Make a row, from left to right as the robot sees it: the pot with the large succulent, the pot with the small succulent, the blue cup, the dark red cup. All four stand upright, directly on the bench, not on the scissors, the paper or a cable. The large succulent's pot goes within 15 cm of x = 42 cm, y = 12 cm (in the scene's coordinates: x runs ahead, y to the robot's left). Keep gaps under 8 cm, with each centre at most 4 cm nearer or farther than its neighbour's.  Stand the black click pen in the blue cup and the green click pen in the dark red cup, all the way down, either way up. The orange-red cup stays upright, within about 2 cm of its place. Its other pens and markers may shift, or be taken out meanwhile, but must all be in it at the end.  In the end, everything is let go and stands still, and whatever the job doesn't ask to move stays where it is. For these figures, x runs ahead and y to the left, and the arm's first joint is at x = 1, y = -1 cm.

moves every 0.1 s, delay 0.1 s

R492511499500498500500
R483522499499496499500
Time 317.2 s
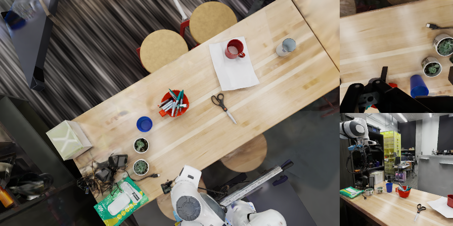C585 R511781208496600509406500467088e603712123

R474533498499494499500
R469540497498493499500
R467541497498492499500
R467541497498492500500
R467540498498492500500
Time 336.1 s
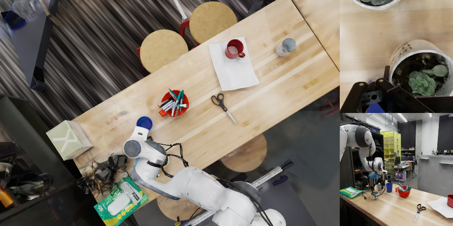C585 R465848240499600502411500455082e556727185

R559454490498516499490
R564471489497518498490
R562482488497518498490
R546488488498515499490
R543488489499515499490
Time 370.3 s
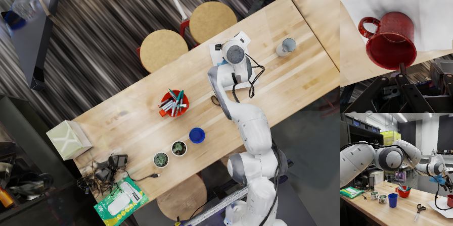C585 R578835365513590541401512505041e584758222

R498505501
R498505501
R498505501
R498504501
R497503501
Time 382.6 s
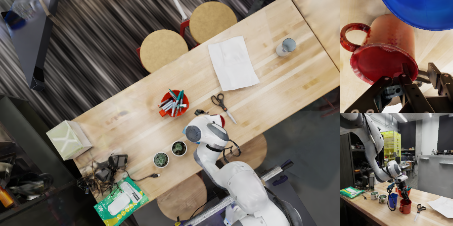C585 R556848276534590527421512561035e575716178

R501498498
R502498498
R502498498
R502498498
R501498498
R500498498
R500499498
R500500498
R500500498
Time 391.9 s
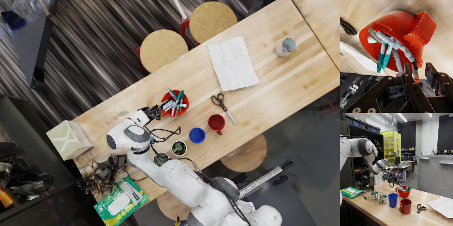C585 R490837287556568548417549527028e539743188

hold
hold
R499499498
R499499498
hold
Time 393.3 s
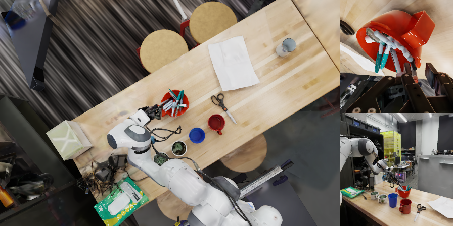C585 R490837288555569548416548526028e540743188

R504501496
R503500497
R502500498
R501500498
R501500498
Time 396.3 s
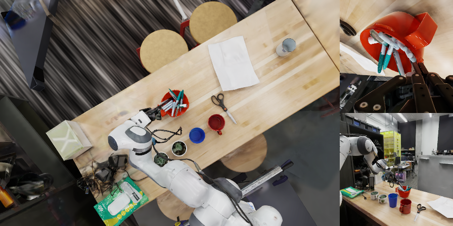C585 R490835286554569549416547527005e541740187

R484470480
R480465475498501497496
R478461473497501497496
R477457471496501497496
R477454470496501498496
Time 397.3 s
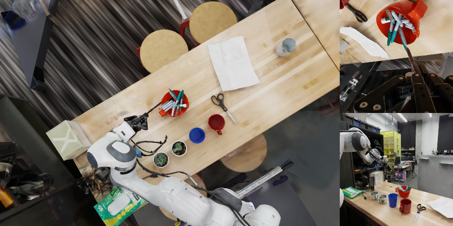C585 R476805275553568552415545527005e541735179

R501503493495501497496
R500504493495501497496
R500504493495501497496
R499503494496501498496
R497502497
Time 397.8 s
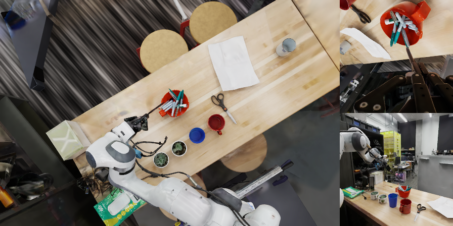C585 R477805274554568549416548527005e540735179

R497501499
R498501500
hold
hold
hold
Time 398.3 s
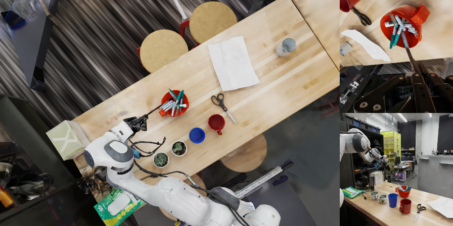C585 R476806273555568548417549526005e540736179

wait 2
R513495493498500503496
R525492487496500506496
R538488481494499508496
R547485477493498511496
R551484474492497512496
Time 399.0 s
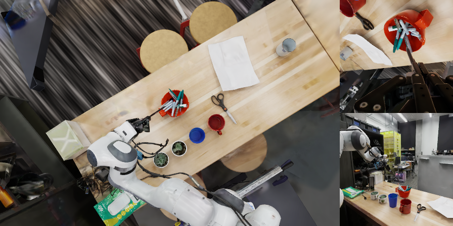C585 R482804270553573543415547525005e545731177

R541489478495497510496
R541491476495497510496
R542494474494497510496
R545495473493497511496
R537496479495497509496
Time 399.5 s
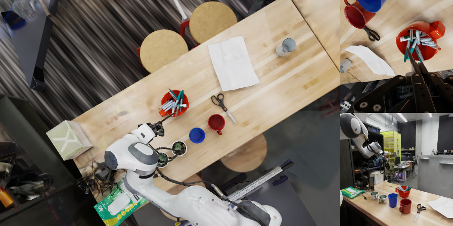C585 R495799263545581537411540521005e560718170

R539494479496497510496
R540493477495497511496
R545493474494497512496
R537494480496498510496
R539493480496498511496
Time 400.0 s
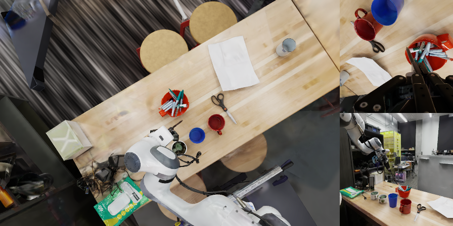C585 R506795257538587531407534518005e573712163

R541494478496498511496
R545493476495498512496
R537495482497498510496
R538500481497498511496
R539505479496498512496
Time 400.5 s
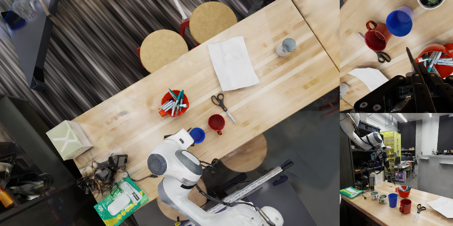C585 R519791250529593524405526515005e587708153

R539509479496498512496
R532523484497499510496
R522536488499499508496
R513534492501499505496
R507541495501499504496
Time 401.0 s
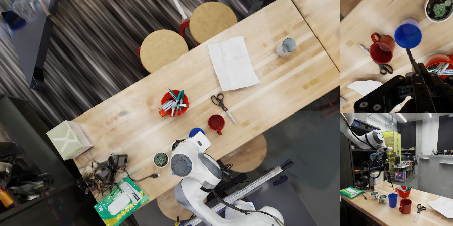C585 R529796244521596519403519513005e596708146

R504543498502500504496
R504549501502501503496
R504551502502501503496
R504540503502502502496
R504535504503502502496
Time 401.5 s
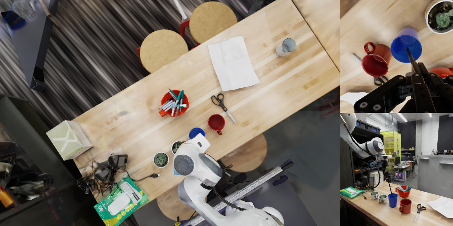C585 R529812242519597517402517510005e595708148

R504530505504502502496
R504528505504502502496
R505525505504502502496
R504522504504502501496
R503518503504502501496
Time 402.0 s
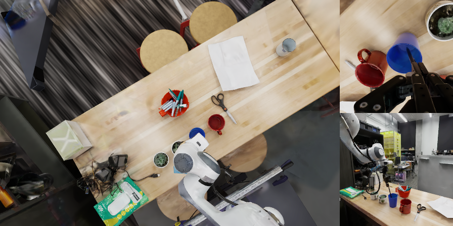C585 R529820242518597517402517510005e592708151

R502516503504502501496
R502513502504502502496
R501512502504502502496
R501512501504502502496
R500512500504502502496
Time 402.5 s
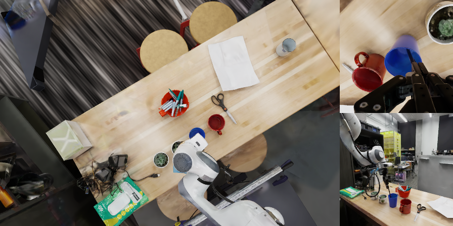C585 R529825242518597517402517511005e590708153

R500511500504501501496
R501509500504501501496
R501507500504501501496
R501505501504501502496
R501504501504501502496
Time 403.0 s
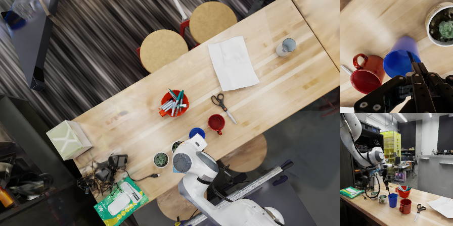C585 R529826242519597517402517511005e589708153

R501504501504501502496
R502504500503501501496
R503502499
R502499500
R502498500
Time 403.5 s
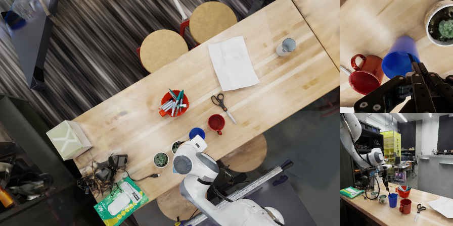C585 R529828242518596520402516512005e589708153

R502497500
R501498499
R500498499
hold
hold
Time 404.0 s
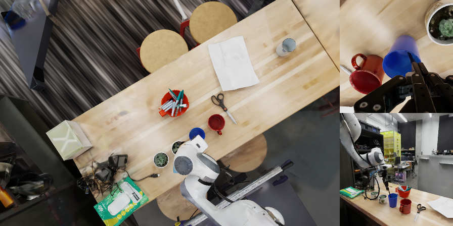C585 R529828242517596520402515512005e590708153

hold
hold
R501500500500500500526
R501500500500500500526
R501500500500500500524
R500500500500500500514
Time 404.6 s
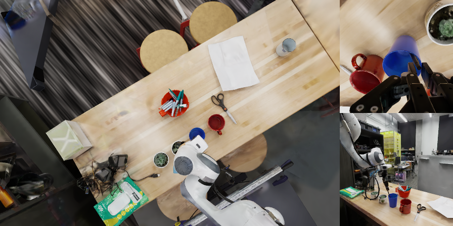C585 R529827242517596520402515512021e590708152

R500500500500500500505
hold
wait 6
R498486505500499500500
R497472509500497501500
R492471523499492501494
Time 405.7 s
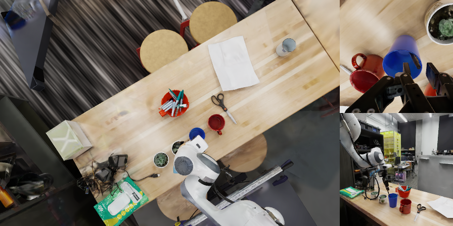C585 R529826242517596521402514512031e590708152

R489476534498488501494
R487485541497485501500
R489494533496488500500
R485503536496487501500
R480509541496486502500
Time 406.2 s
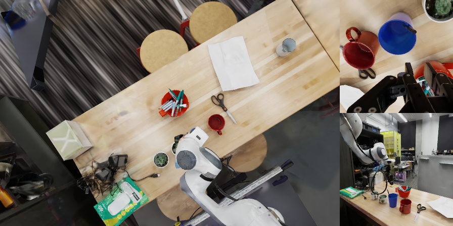C585 R526817253512596525401513499025e590708153

R477512548496484503500
R481512542497487502500
R480512545497486502500
R479512547497485502500
R477511551498483503500
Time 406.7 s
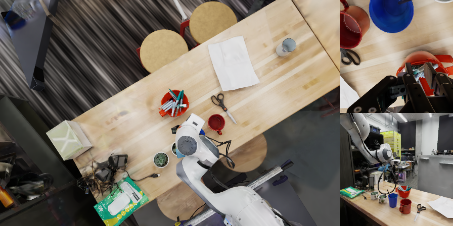C585 R521819266505597525402510481025e583710162

R480510544498486502500
R480511546498486502500
R478511547498485502500
R477511552498483503500
R480511545499486503500
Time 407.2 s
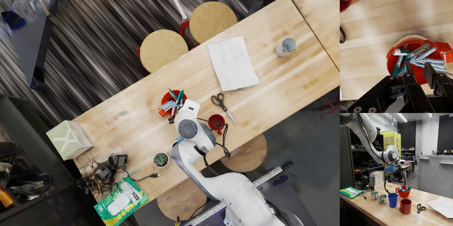C585 R516820280498597524407507464025e576713171

R479512546499485503500
R477513547499484503500
R474513551499482503500
R477512543499486503500
R477517541498486503500
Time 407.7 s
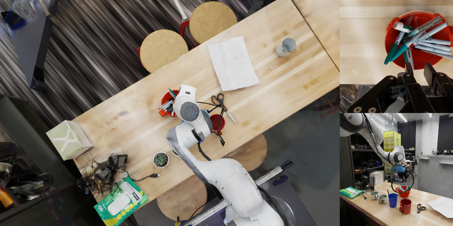C585 R511822295491597523414504449025e570719181

R478519536498486502500
R479520533497485502500
R481519530497487502500
R483517523497489502500
R485517516497491502500
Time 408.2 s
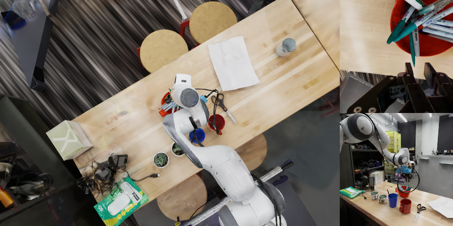C585 R508826305486596523422503438025e567725190

R487518510497492502500
R488518506496493502500
R489517505497494501500
R490517505497494501500
R490517504497494502500
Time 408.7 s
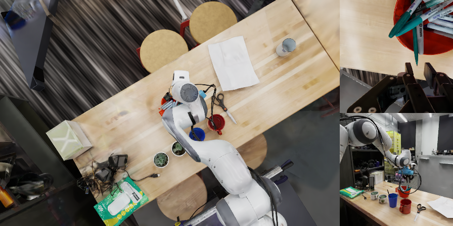C585 R506829308484596521426502433025e566728194

R491517504497494502500
R492514504497495502500
R492511504498496502500
R492509503498497502500
R492508503498498501500
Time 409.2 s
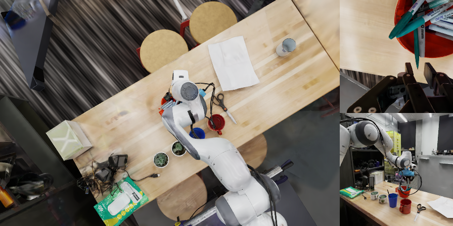C585 R505832309483597520428501431025e566730196

R492507503498498501500
R492508503498498501500
R493508502498498501500
R496506501
R498503500
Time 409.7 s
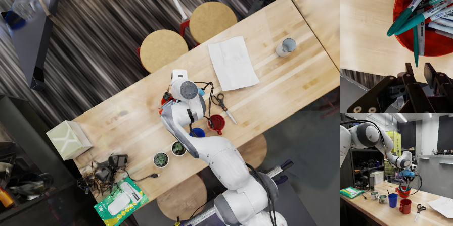C585 R504834310482596519429500430025e565731197

hold
R500498499
R501498498
R501498498
R502499498
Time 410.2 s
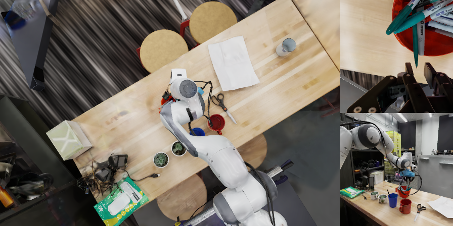C585 R503834310481597518429499429025e564732198

R502499498
R501499498
R501499498
R502499498
R500503499
R498506500
R497509501
R497509502
R496511502
R495512503
R495513504
R494512505
R494509506
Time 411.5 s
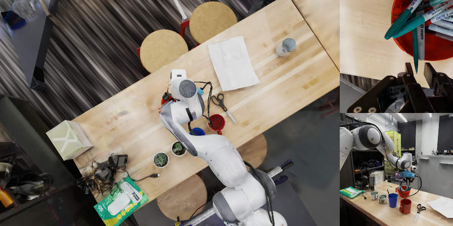C585 R503837309482597516429499429025e564733198

R494506507
R494504507
R494503507
R494503507
R496503506
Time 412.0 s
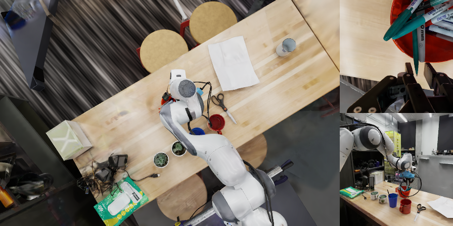C585 R502838310482597517429499429025e564734199

R497502504
R499501502
hold
hold
hold
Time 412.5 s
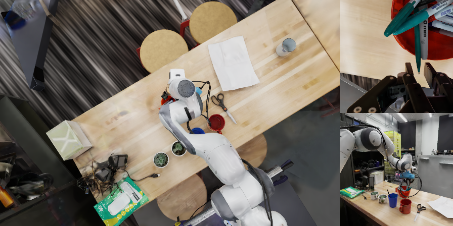C585 R502839311481597518429499429025e563735200

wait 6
R501499499500500500476
R501499499500500500476
R501499499500500500479
R501499499500500500488
hold
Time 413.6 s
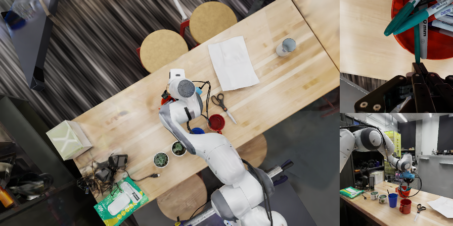C585 R501839311481597518429499429004e563735200

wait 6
R498494501
R496489503
R491482508
R487478511
R483474514
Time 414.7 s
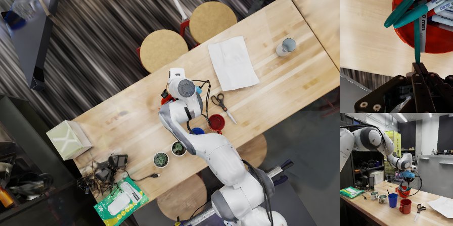C585 R500835313480596519429500429004e563735200

R480473517
R477470522
R474469527
R475466529499500497497
R476464530499500497497
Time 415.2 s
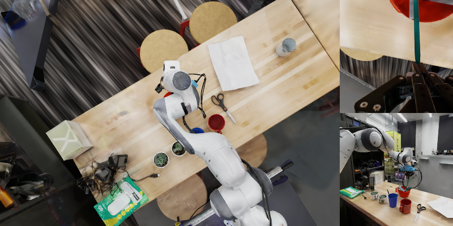C585 R493821317478596519430498429004e562736201

R482462526499500496497
R487460522499501496497
R493475517500501496497
R497490513500501496497
R500503510500501496497
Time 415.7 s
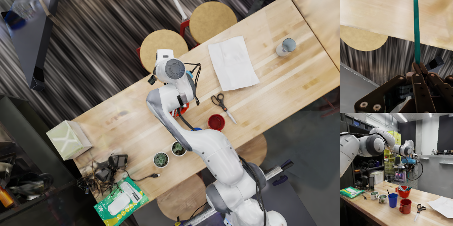C585 R487805322478596518430497429004e559742204

R502509508499501496497
R503510507499501496497
R503508506499500496497
R502504506500500497497
R501498506
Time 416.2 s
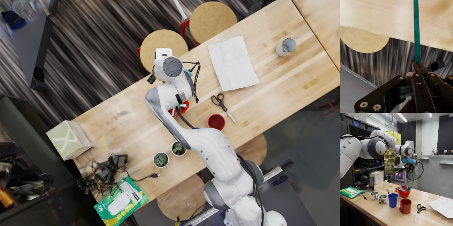C585 R487807323480597517430498429004e558745206

R500494504
R500494502
R501495500
R501498500
hold
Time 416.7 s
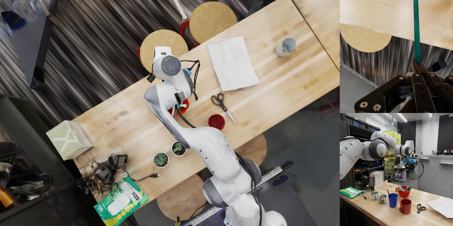C585 R487806325481597518429499429004e557748208

R501501499
R501501499
R501501499
R500501498
R500501498
R500501498
R500501498
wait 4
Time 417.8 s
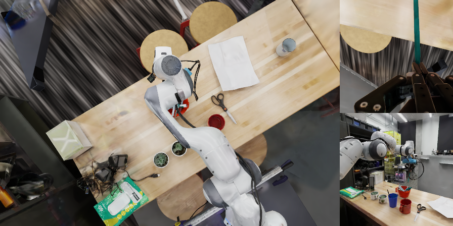C585 R487807325482597517429499429004e558747207

hold
R511497490502499502497
R523496481504497505497
R523495481504497505497
R531494471503495506497
R534493465503494508497
R537493460504493509497
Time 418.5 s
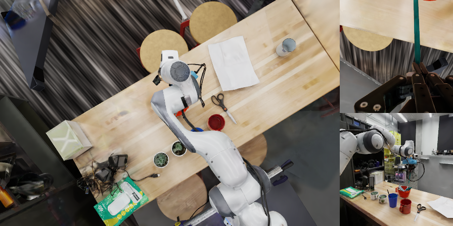C585 R494806322479595521430500428004e563737201

R531494465504495508497
R532494463505495508497
R532493463505494509497
R535493462506494510497
R530493469506495508497
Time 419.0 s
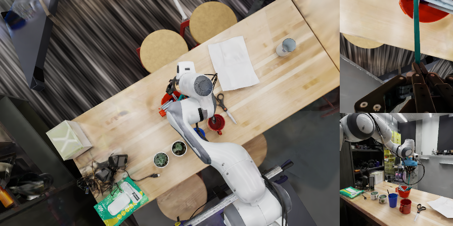C585 R507805310468592524435497424004e573722188

R532492469506495507497
R532491469507495508497
R534491468508494509497
R529491474507495507497
R531490474507496507497
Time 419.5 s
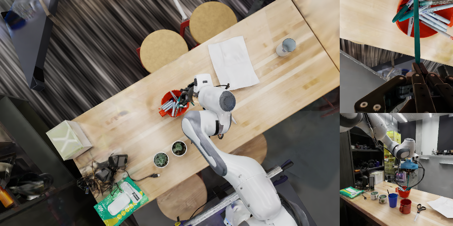C585 R518804300459588526440496420004e580714176

R531489473508496507497
R534488472509495508497
R529489478508496507497
R532488477508496507497
R533488477508496507497
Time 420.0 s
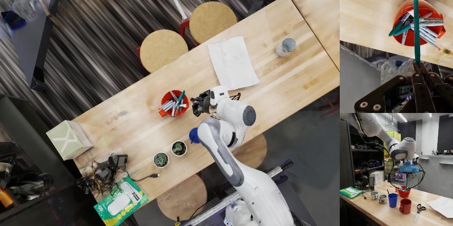C585 R529803290451582528444495417004e586710164

R537488474509495508497
R530488479507496507497
R530488476507495507497
R530488474507494508497
R533488472508494509497
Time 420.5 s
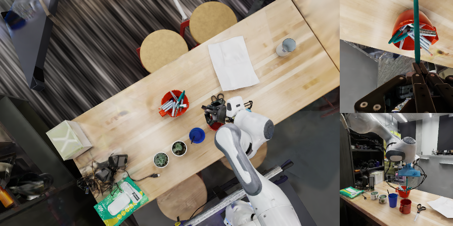C585 R542802280443576532448497414004e591708152

R527488479506495508497
R521501483506496507497
R515514488506496506497
R510517493505497505497
R506526498504498503497
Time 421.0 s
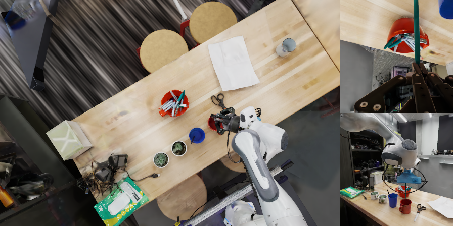C585 R550805272438571533452498412004e595708146

R502530504503498502497
R500524509503499502497
R500526513
R500524515503500500497
R500523516503500500497
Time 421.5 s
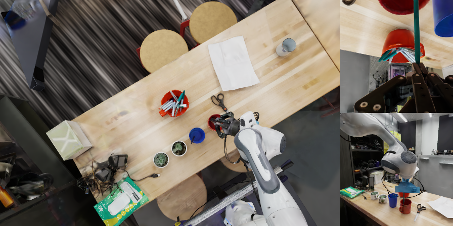C585 R551816268435569531454496412004e594708150

R501519516504500499497
R500516517504501499497
R500513518504501499497
R499510518504501499497
R499507519504501499497
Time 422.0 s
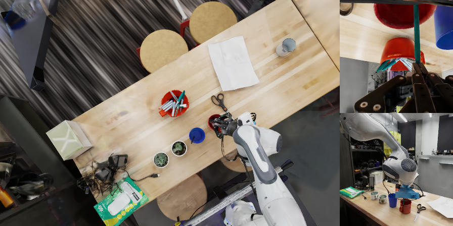C585 R551825268434569531454496411004e592708156

R499505520504501499497
R498505521504501499497
R498505521504501499497
R498504521504501499497
R499502521504501499497
